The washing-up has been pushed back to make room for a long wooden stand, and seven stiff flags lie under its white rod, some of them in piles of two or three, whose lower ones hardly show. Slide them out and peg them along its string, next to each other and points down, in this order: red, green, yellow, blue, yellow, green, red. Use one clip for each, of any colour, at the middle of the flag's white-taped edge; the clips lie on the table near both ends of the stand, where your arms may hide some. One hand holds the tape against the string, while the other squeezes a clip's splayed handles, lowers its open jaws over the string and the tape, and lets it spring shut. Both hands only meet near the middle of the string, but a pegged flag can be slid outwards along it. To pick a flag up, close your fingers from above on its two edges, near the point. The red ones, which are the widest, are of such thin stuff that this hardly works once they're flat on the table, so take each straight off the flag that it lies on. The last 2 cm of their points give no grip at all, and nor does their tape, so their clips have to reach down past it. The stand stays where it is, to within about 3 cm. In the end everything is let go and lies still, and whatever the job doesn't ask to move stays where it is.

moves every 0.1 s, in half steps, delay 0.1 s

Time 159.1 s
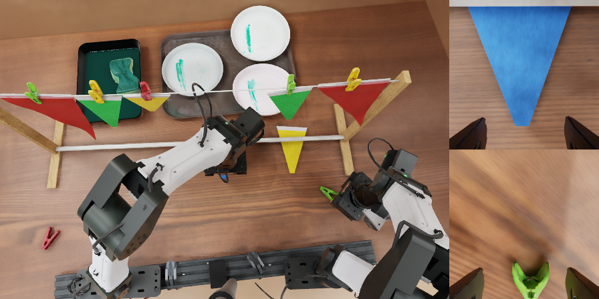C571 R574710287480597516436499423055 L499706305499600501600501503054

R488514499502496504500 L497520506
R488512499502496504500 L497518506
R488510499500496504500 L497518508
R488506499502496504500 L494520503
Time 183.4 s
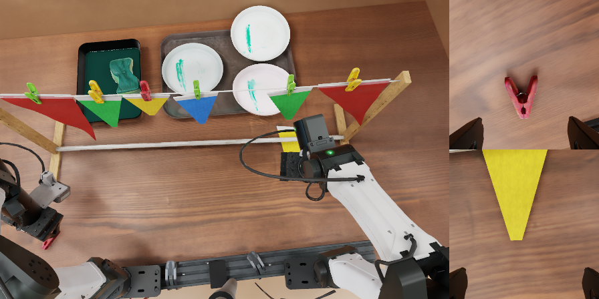C571 R549699302504598519600497492077 L388700266491596472591497459059

R504536539479478506500 L497544492483490512500
R497518542489480507500 L499532488487490511500
R494514536495482506500 L504526484489494507500
R490512533501486506500 L508524485492496503500
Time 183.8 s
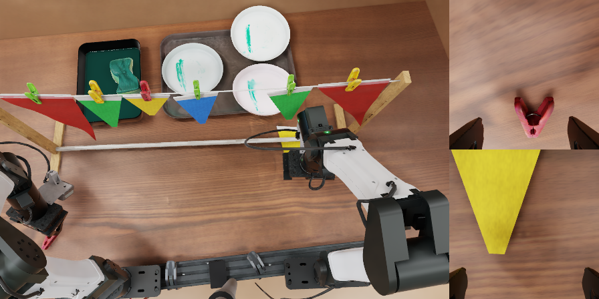C571 R552708303503600503600497499077 L386706267487593465593499462059

R491512531503490506500 L512524483494498501500
R491508525504494504500 L514524483
R491506523504496504500 L514522483
R492506521506496503500 L514520483
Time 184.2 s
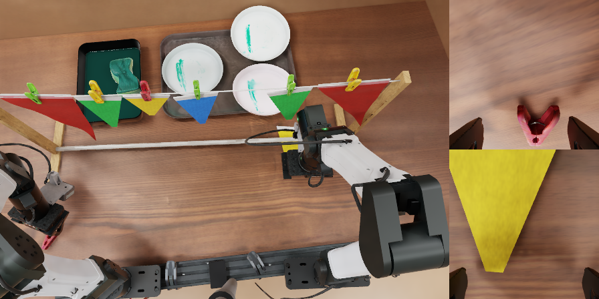C571 R552711305502600502600498503077 L386708267486592465593500463059

R492506519506496503500 L514520481
R494508515 L512522481
R495510508 L514518483
R495512506 L514514483494500499500
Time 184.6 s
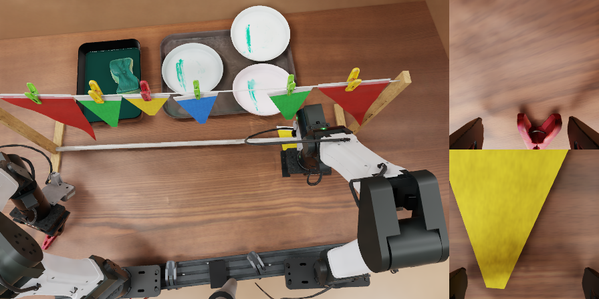C571 R552713307501600504600498503077 L386709267486592465593500463059

R496510502 L514512483
R496508500 L514512483
R496508500 L514512485
R496508500 L514510485
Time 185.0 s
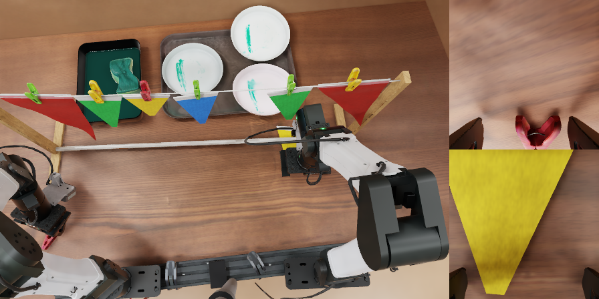C571 R551713308501600504600499504077 L386710267486592464593500463059

R496508500 L509508487
R496508500 L505504492
R496506500
R496506498
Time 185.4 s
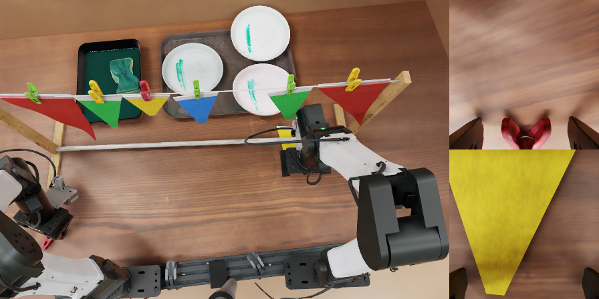C571 R551713308501600505600499505077 L387711265486592462593499464059

R496508498
R496506498
R496506498
R496506498
R496506498
R496506498498500502460 L500500500500502498460
R496508498498500502460 L500500500500502498460
